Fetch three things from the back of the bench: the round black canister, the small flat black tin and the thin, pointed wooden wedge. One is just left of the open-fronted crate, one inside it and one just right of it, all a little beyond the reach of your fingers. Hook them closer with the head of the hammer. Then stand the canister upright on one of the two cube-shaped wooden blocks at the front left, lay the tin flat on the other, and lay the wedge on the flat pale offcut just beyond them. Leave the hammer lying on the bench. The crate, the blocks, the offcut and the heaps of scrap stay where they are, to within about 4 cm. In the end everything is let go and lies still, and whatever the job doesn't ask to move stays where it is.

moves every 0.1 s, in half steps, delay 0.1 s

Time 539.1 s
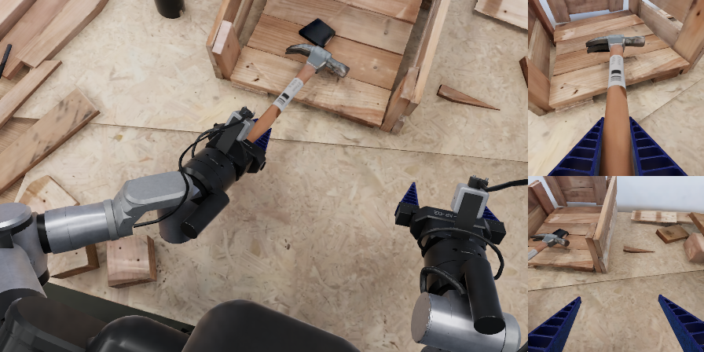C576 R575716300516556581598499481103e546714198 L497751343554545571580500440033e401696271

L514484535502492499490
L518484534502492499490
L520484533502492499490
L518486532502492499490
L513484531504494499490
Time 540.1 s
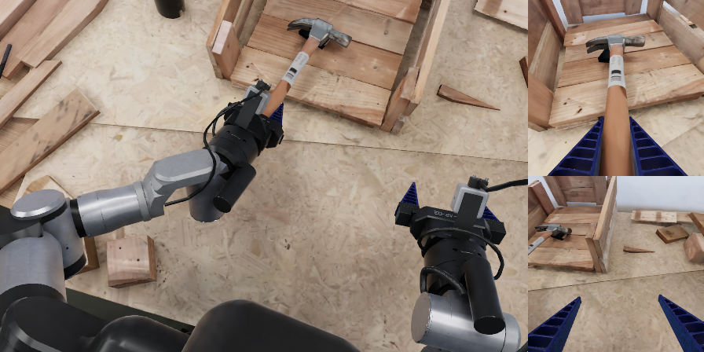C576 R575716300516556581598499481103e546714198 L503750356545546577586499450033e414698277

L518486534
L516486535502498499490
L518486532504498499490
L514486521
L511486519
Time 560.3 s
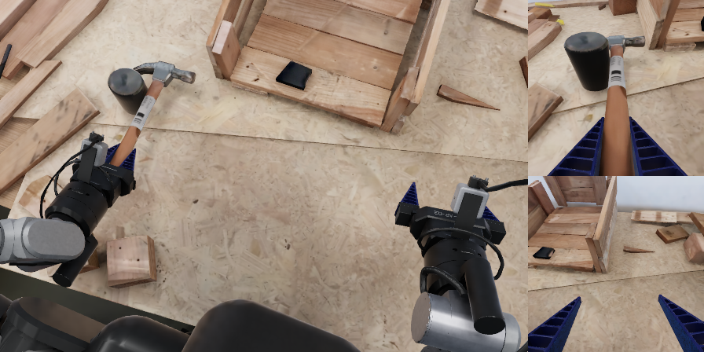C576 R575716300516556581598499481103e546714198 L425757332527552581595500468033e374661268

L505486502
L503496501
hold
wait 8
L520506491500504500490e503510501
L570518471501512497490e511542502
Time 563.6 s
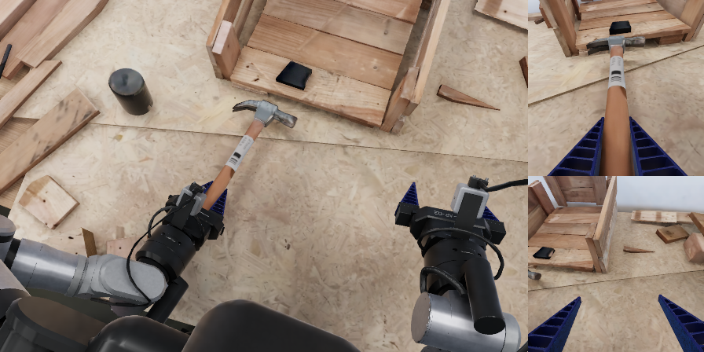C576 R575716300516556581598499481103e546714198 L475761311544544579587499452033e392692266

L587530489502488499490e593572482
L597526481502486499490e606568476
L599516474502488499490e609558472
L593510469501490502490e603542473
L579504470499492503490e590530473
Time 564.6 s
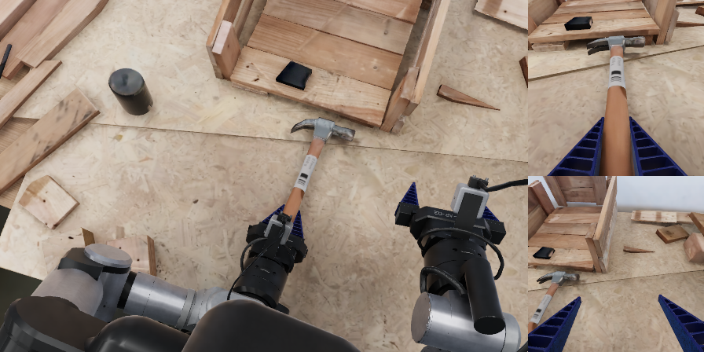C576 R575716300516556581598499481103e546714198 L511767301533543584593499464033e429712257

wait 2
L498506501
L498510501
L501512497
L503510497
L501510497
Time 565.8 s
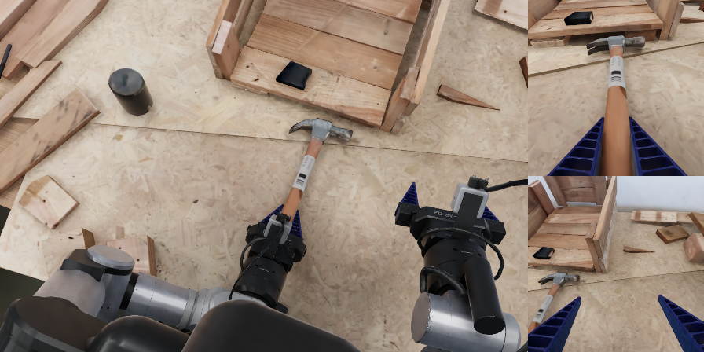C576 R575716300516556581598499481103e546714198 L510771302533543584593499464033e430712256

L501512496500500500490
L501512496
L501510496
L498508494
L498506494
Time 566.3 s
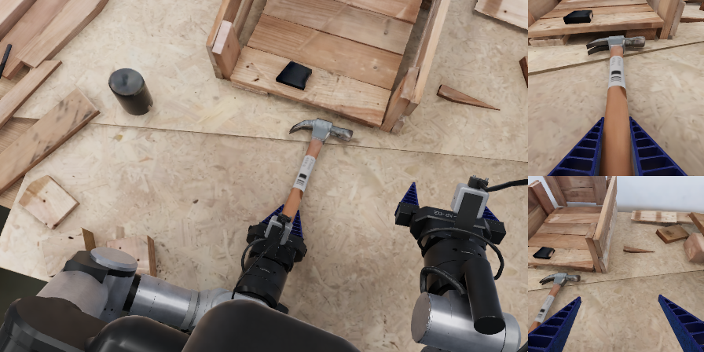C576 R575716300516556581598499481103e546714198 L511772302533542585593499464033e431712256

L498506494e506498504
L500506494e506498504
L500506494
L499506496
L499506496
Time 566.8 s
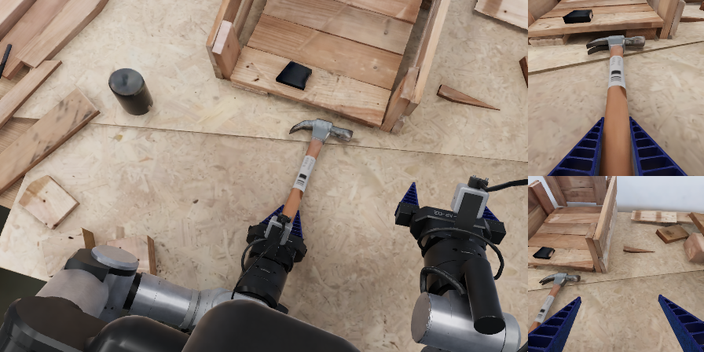C576 R575716300516556581598499481103e546714198 L511772302533542585593499464033e431712256

L499504496
hold
hold
hold
hold
L500500500502500499540
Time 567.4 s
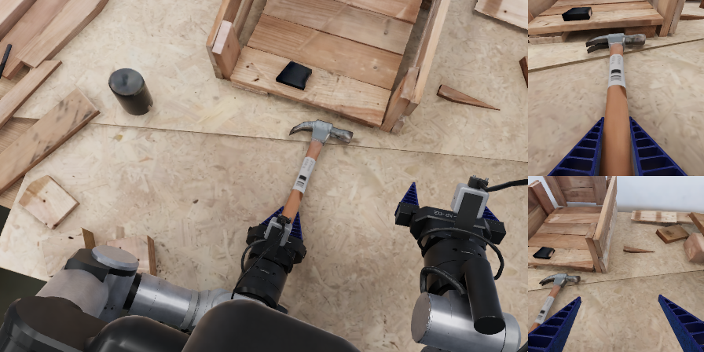C576 R575716300516556581598499481103e546714198 L511773301533542584593499464033e431712256

L500500500502500499540
L501500502501500502540
L499500503501500502531
L501498502500498500517
L500498500500500500507
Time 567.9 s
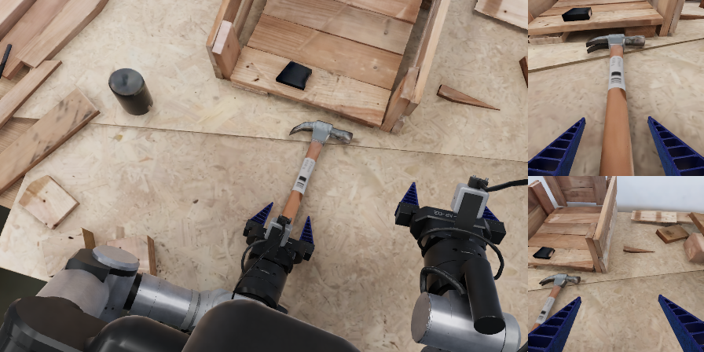C576 R575716300516556581598499481103e546714198 L511773301533542585593500464085e431712256

hold
hold
hold
L500488500
L500476500
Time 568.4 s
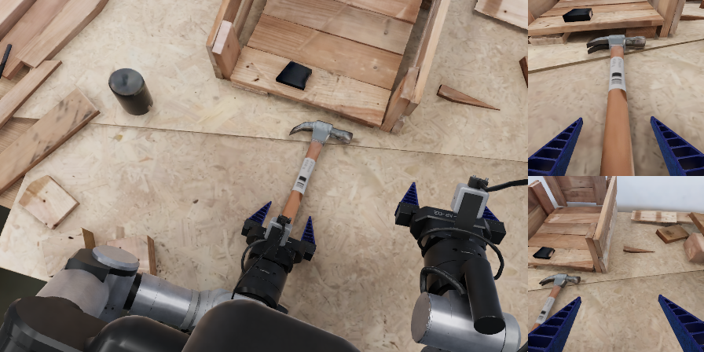C576 R575716300516556581598499481103e546714198 L511772301533542585593500464089e431712256

L501470502
L501470502
L499470503
L499468503
L501468502
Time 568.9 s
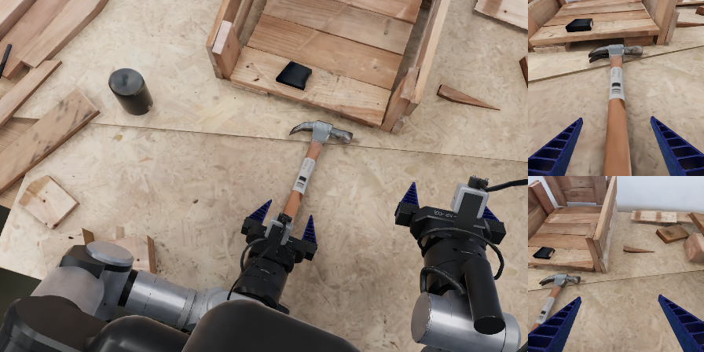C576 R575716300516556581598499481103e546714198 L511766301533542584593500464089e429712258

L501482502
L499494503
hold
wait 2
L496504518499500503500e499496509
L495512559494502508500e492486532
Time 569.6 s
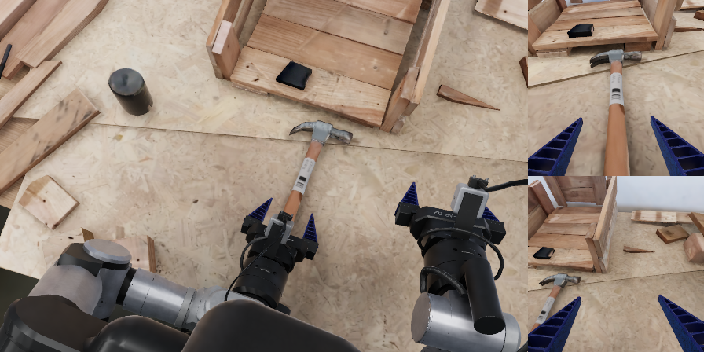C576 R575716300516556581598499481103e546714198 L511763302533543584593500464089e428710260

L493510608489506512500e486472558
L495492644489508510500e482460574
L502464650491506503500e482452574
L509448628492506496500e486456562
L511454585496504495500e489468540
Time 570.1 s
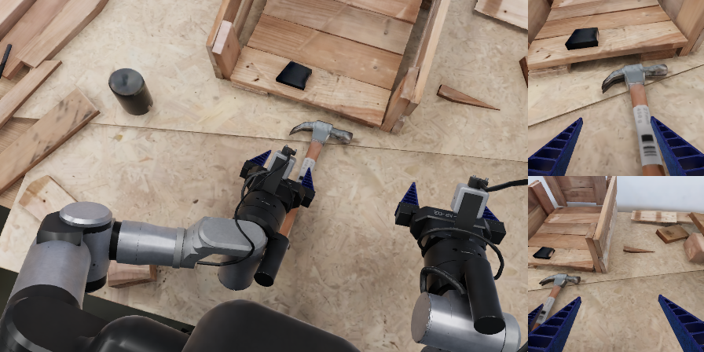C576 R575716300516556581598499481103e546714198 L510762330535554577590502457089e425703273

L504476537e495486517
L502496506
hold
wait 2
L499504509499502503500e499498503
L497510533496504508500e506492511
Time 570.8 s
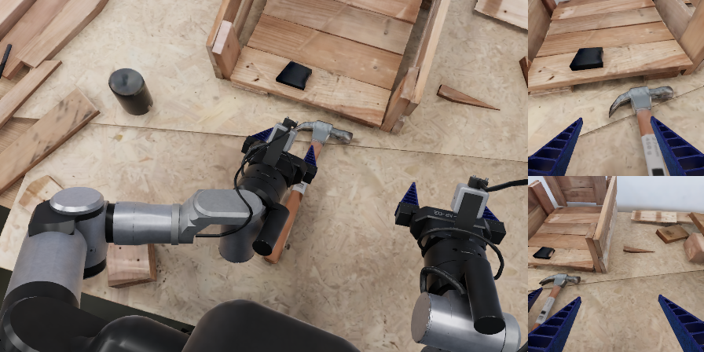C576 R575716300516556581598499481103e546714198 L511757337537554576590501456089e424699278

L493512566494504513500e516484522
L492506592494504513500e525476529
L496496603491504510500e529472534
L499484606491504505500e533468533
L503468605493504498500e532468531
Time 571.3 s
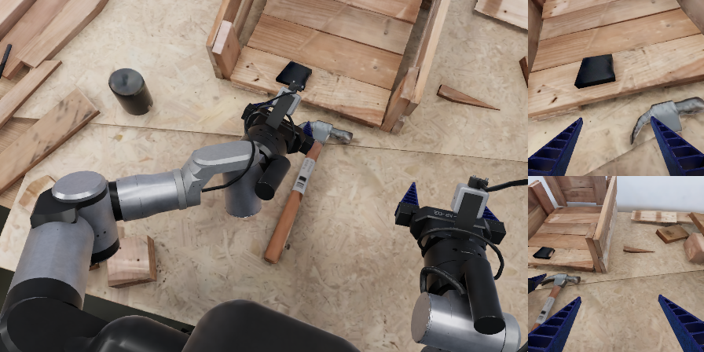C576 R575716300516556581598499481103e546714198 L511760355535563569587506450089e429695284

L505462592494502494500e526470527
L504462573497500491500e522474522
L505474545497500492500e513484512
L500490519e506494504
L501496504
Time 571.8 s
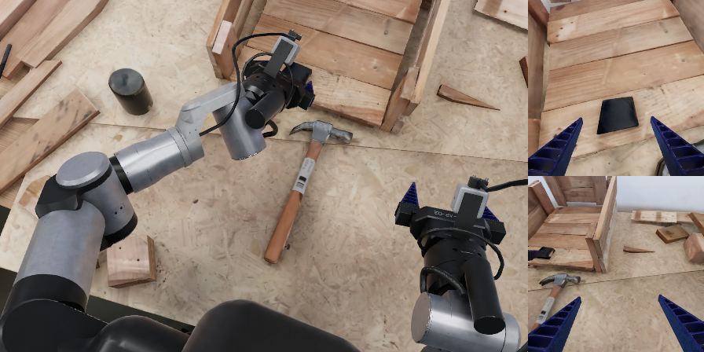C576 R575716300516556581598499481103e546714198 L511753373539565565586500448089e434689289

hold
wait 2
L505508502
L506516504
L504518505
L501518504
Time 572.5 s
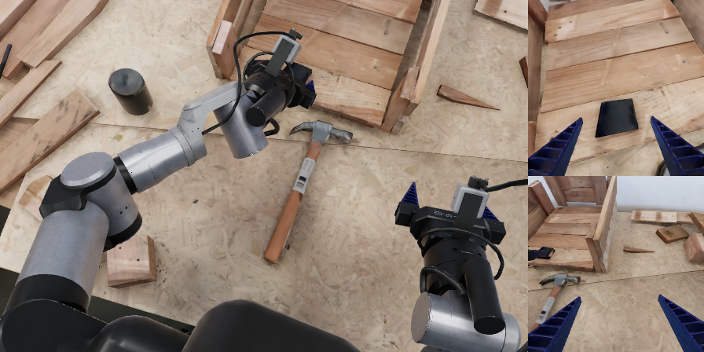C576 R575716300516556581598499481103e546714198 L512754373540564565586499449089e436689289

L503516503
L503514503
L501512504
L501510504
L503510503
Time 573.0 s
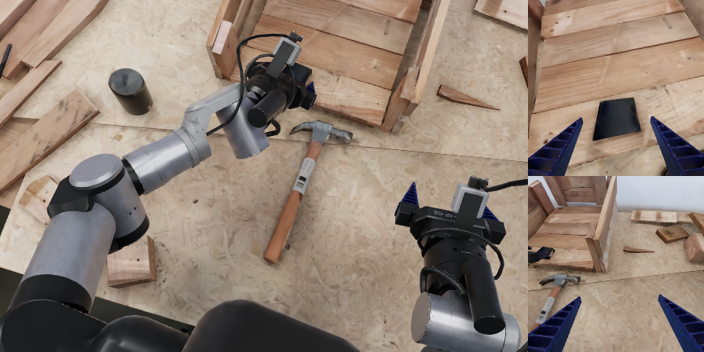C576 R575716300516556581598499481103e546714198 L513758374540565565586499449089e439689288

L503508503502502499500
L503508501
L499510503
L501512502
L501510504
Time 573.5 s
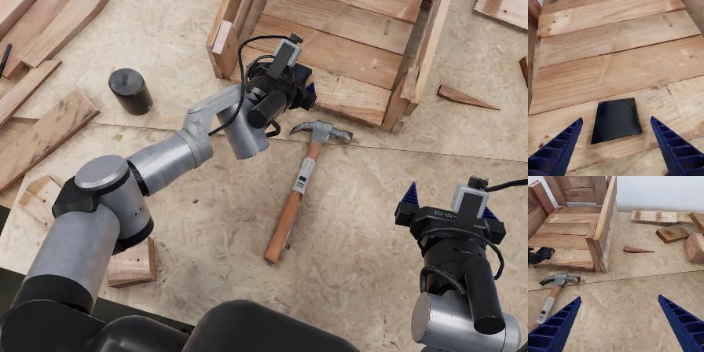C576 R575716300516556581598499481103e546714198 L513760375541564565585499448089e441689288

L503508501
L503508501
L503510503
L503510503
L501508502
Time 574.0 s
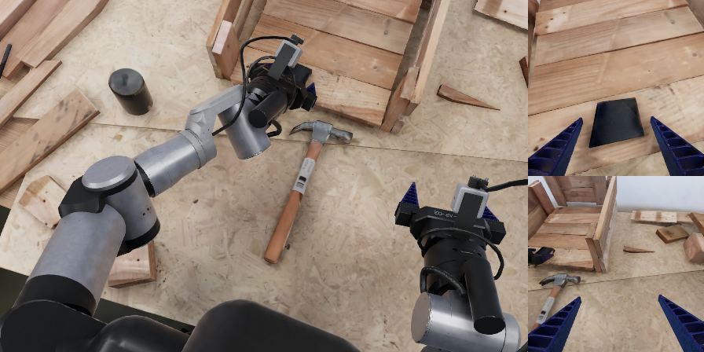C576 R575716300516556581598499481103e546714198 L514762376541564565585499448089e443689287

hold
hold
hold
hold
L502500499500500500460
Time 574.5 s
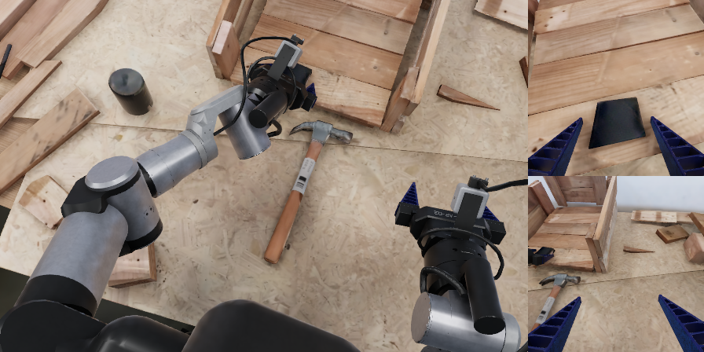C576 R575716300516556581598499481103e546714198 L514763376540564565585499448089e444689287

L500500500500500500460
L500500500501500502460
L500500500501500502460
L500500500500500500460
L500500500500500500460
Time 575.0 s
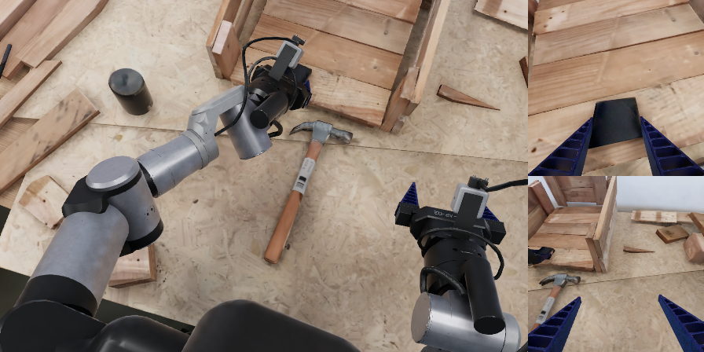C576 R575716300516556581598499481103e546714198 L514763376540564565585500448061e444689287

L498488501
L498476501
L500476500
L504476499
L500474500
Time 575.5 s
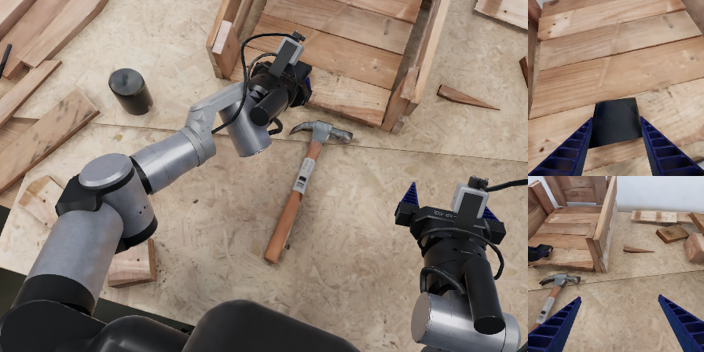C576 R575716300516556581598499481103e546714198 L514759376540564566585500448061e442688288

L500468500
L502468499
L502470499
L502482499
L501492502
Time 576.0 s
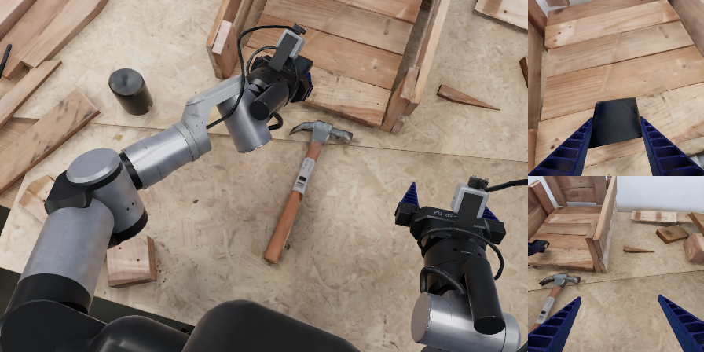C576 R575716300516556581598499481103e546714198 L514752376540564565585500448061e438687290

hold
hold
L497498499e496500499
L487502492e482504498
L473508482e464510494
L458514470e449516488
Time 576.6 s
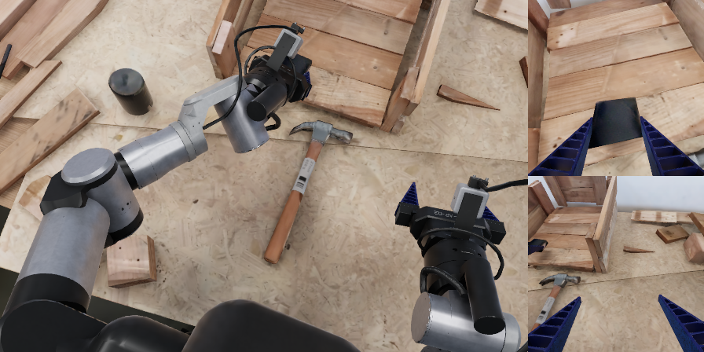C576 R575716300516556581598499481103e546714198 L512752375540564566585500448061e435687290

L450514460499498503490e437518484
L444512450e427516479
L443506440e419512473
L439506428e413508469
L443500421e416504466
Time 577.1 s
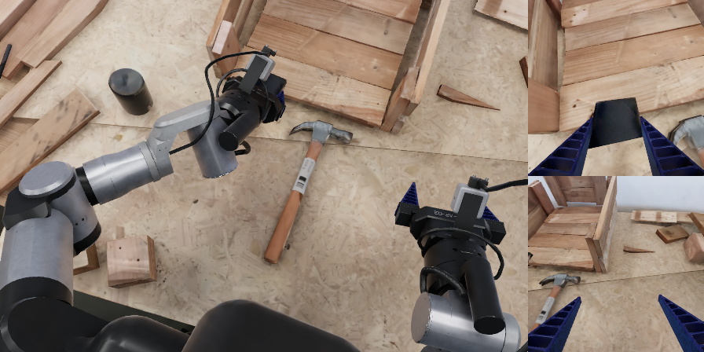C576 R575716300516556581598499481103e546714198 L498754364538564566586501449061e418691285

L448496417e422500464
L454490417e428494464
L460488423e436490467
L470488432499502498490e448490472
L478490444e460490478
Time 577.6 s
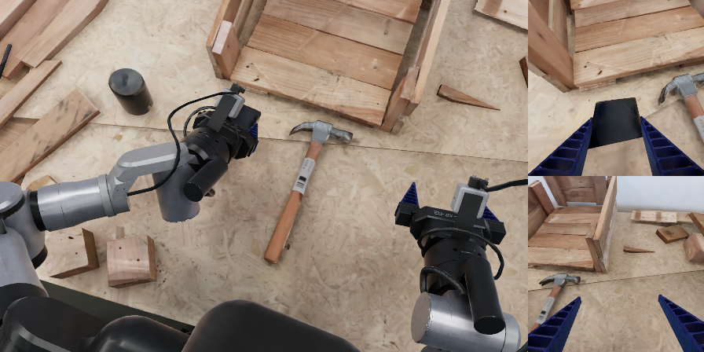C576 R575716300516556581598499481103e546714198 L485752345539564566586501449061e400690277

L487494464e476494485
L495498485e489498493
L499500496
hold
hold
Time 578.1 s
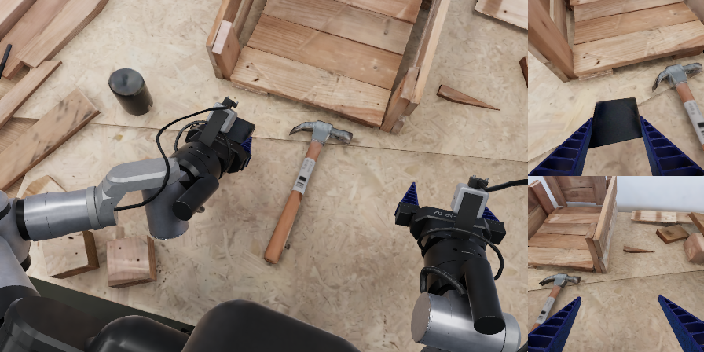C576 R575716300516556581598499481103e546714198 L483751339539564566586500449061e395689274

hold
L492502496e492496496
L473508490503498501490e481494488
L446516479504496505490e464488477
L427524460505496507490e452482466
L413524446505496507490e442474457
L409524428502498506490e438466450
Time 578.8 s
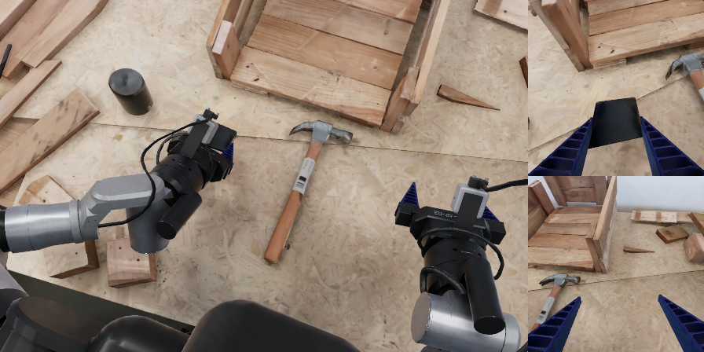C576 R575716300516556581598499481103e546714198 L471753334535562570587505451061e388685269

L413516416501498504490e438456450
L420508405e442448450
L429500395498504501490e447442453
L441492393495506498490e453438457
L455488395492504496490e462440465
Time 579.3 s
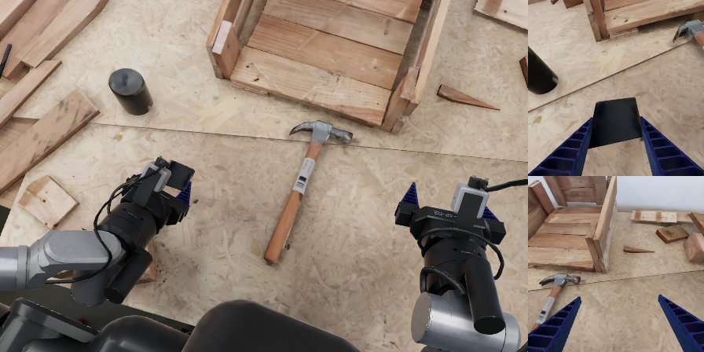C576 R575716300516556581598499481103e546714198 L451754313535561571587507452061e373673257

L469484405492504494490e474446473
L478484419490504495490e480452479
L487486439492504496490e486464486
L493490462e493478492
L496498482e497492497
